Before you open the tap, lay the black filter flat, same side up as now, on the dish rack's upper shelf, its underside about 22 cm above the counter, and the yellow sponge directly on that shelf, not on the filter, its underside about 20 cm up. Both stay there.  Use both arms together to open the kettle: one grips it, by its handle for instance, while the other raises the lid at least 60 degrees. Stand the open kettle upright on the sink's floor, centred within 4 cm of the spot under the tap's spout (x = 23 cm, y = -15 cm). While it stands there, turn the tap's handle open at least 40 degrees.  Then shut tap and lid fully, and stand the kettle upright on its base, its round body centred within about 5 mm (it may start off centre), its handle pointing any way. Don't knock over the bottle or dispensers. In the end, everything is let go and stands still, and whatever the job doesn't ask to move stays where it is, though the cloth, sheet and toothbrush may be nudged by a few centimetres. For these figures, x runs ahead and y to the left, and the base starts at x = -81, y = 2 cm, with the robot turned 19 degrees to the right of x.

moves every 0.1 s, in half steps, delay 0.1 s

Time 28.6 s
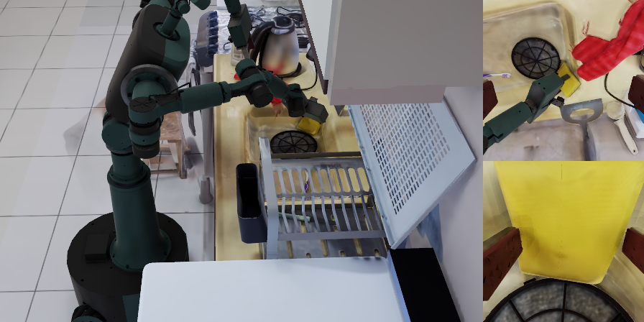C540 R566824700533579552583502444066e507724614 L509762707531595496513499599086e464669774 E520549

R491476495
R494476493
R497486497
R498496499
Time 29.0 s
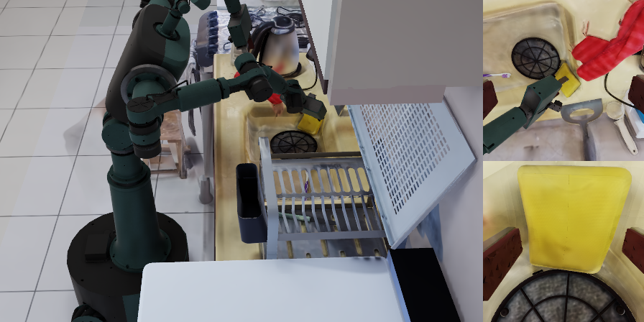C540 R565820699533579552583502444066e507719613 L509762707531595496513499599086e464669774 E520549

hold
hold
hold
R500506500500500500521
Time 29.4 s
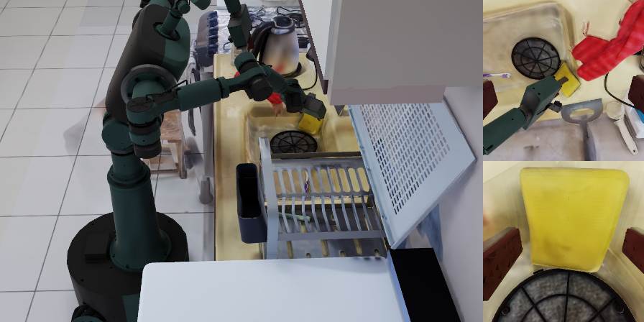C540 R565819698533579552583502444066e506718613 L509762707531595496513499599086e464669774 E520549

R499510502498502499521
R499512504498502499508
R497510503
R497510501
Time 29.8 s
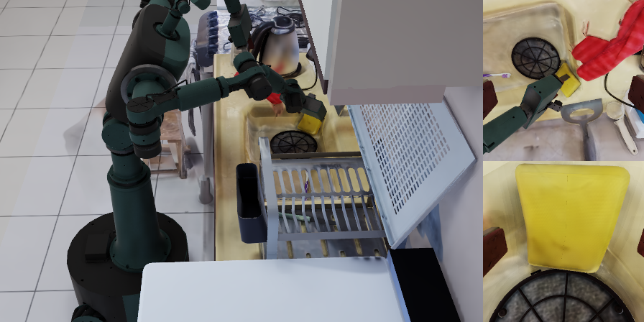C540 R565820698534579551583501444086e506719614 L509762707531595496513499599086e464669774 E520549

R499510502498500499500
R499506502
R499506502501502498500
R499506502
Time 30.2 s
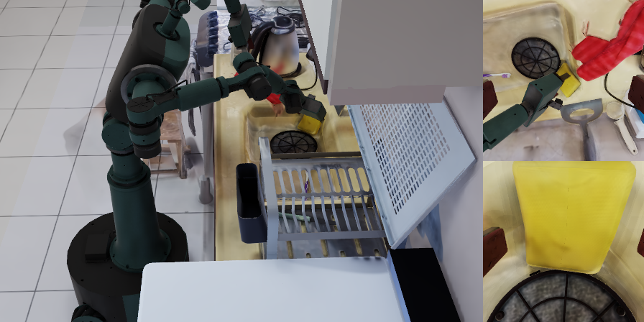C540 R565821699535579551582500443086e506720615 L509762707531595496513499599086e464669774 E520549

R497506501
R497506501
R497508501
R499508502498500499500
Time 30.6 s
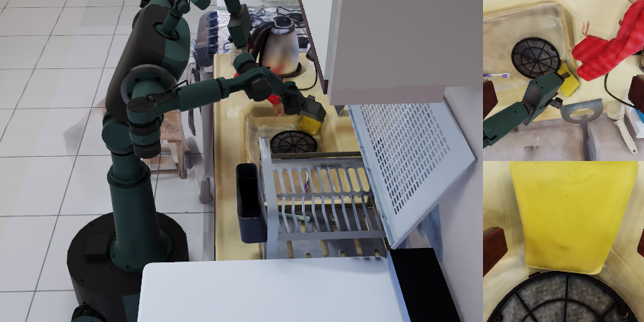C540 R565823699536578551582500442086e506720615 L509762707531595496513499599086e464669774 E520549

R499506502
R497506501
R499506502500502500500
R499506502
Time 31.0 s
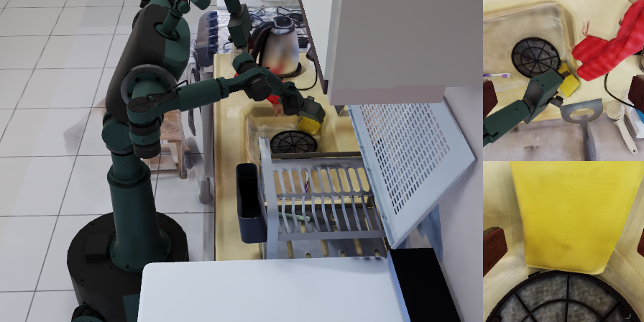C540 R564824699536579550582499442086e505721615 L509762707531595496513499599086e464669774 E520549

R497506501
R500504500
hold
hold
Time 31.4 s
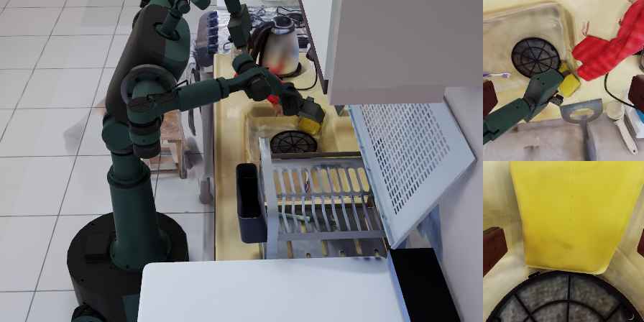C540 R564824699537579550581499442086e505721616 L509762707531595496513499599086e464669774 E520549

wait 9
R502508505
R505514508
R503514508
R504514506
R503510503
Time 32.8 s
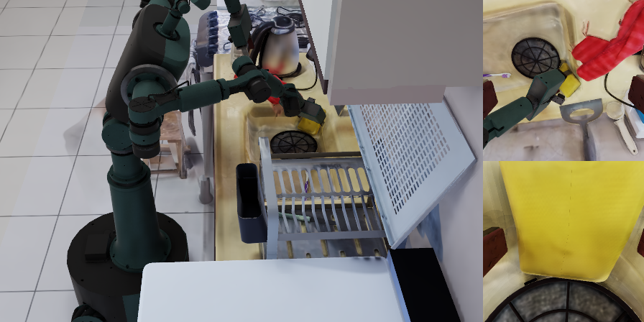C540 R566826700537579550581499442086e505724617 L509762707531595496513499599086e464669774 E520549

R502510505
R503510508
R502510505
R502508505
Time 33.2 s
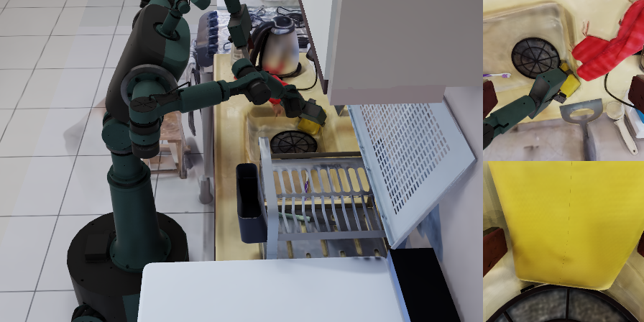C540 R567828701537579550581499442086e505727618 L509762707531595496513499599086e464669774 E520549

R501508503
R501508503
R503506503
R503506503
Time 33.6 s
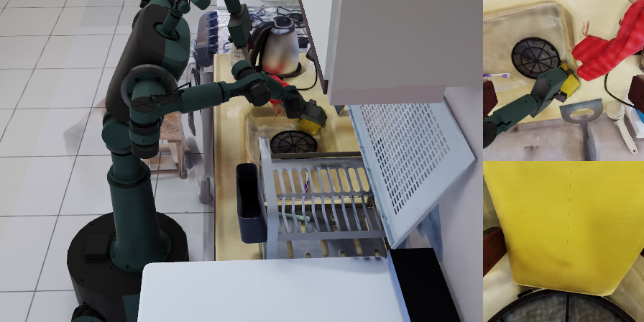C540 R567829702537579550581499442086e505728619 L509762707531595496513499599086e464669774 E520549

R501506503
R499506504
R501506503
R501506503
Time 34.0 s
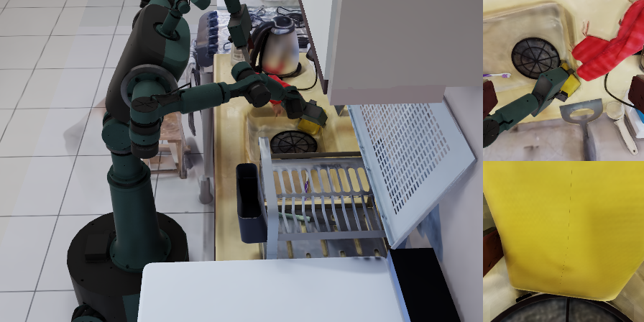C540 R568830703537579550581499442086e504730620 L509762707531595496513499599086e464669774 E520549

R501506503
R501506503
R501504503
R501504503
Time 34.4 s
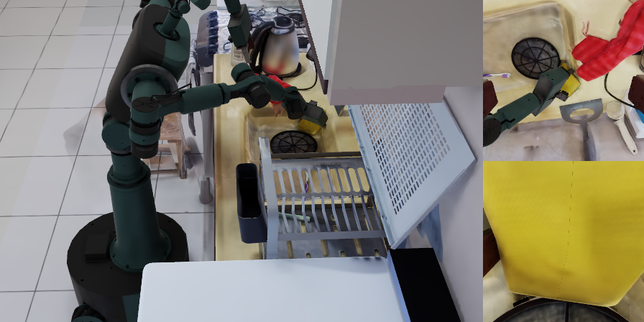C540 R568831703537579550581499442086e504731620 L509762707531595496513499599086e464669774 E520549

R502506501
R502506501
R501506503
R501504503
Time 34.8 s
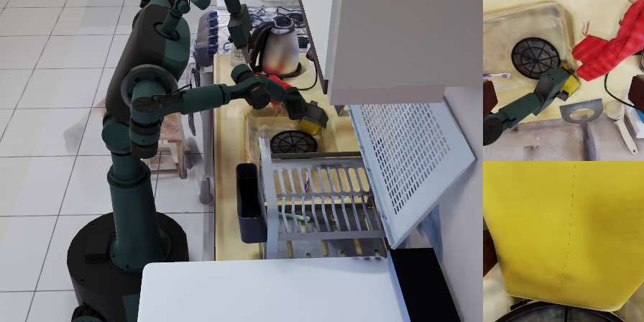C540 R569832703537579550581499442086e504732620 L509762707531595496513499599086e464669774 E520549

hold
hold
hold
hold
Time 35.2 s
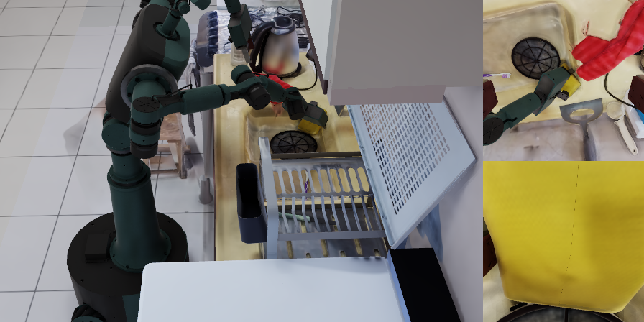C540 R569832703537579550581499442086e504733620 L509762707531595496513499599086e464669774 E520549

hold
hold
R500502500498500499478
R500502500498500499478
R500502500500500500491
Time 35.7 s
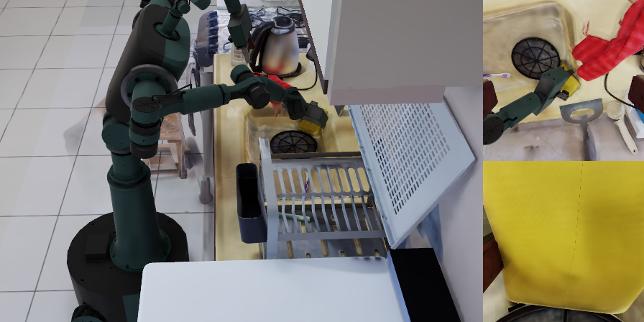C540 R569832703537579549581498442072e504733621 L509762707531595496513499599086e464669774 E520549

R500502500500500500494
R500502500500500500494
R497502501500500500494
R497492497500500500504
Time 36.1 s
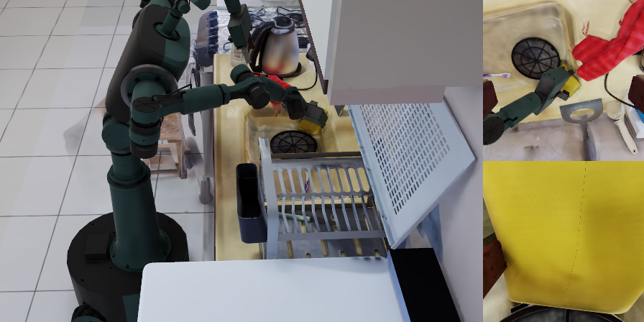C540 R568832704537579549581498442070e504732621 L509762707531595496513499599086e464669774 E520549

R496480494
R494474493
R494474493
R495476492
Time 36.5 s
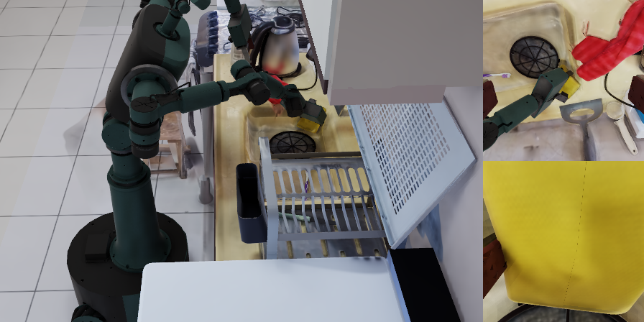C540 R567828702537579549581499442070e504727620 L509762707531595496513499599086e464669774 E520549

R495476492
R494476493
R494476493
R497488497
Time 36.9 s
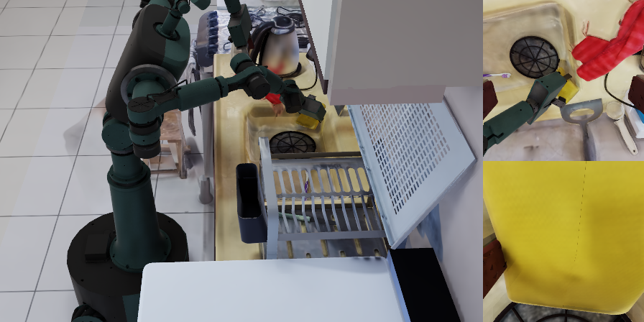C540 R566823701537579549581499442070e504722618 L509762707531595496513499599086e464669774 E520549

hold
hold
hold
R498500493497500501500e497494501
R496496471492500503500e492478499
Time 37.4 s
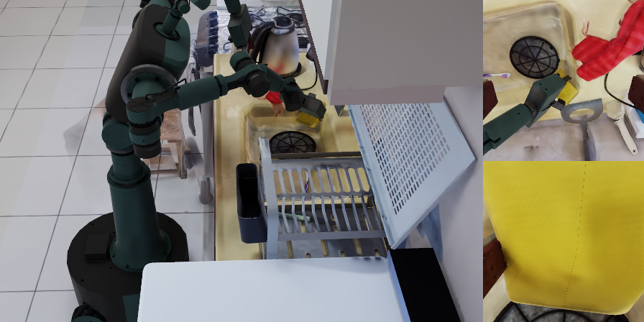C540 R566821700537579549581498442070e503719617 L509762707531595496513499599086e463669774 E520549

R495488440486500508500e486456497
R496478411483504511500e476438495
R496462383480508514500e466424493
R497444362479514516500e455416489
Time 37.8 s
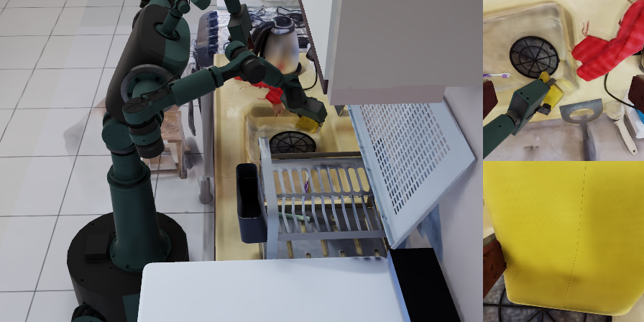C540 R564818685532586539580498440070e499709617 L509762707531595497513499599086e463669775 E520549

R497426347482522514500e445412487
R494406343489526513500e434412488
R489390350495532513500e426416486
R484380363503536510500e424424486
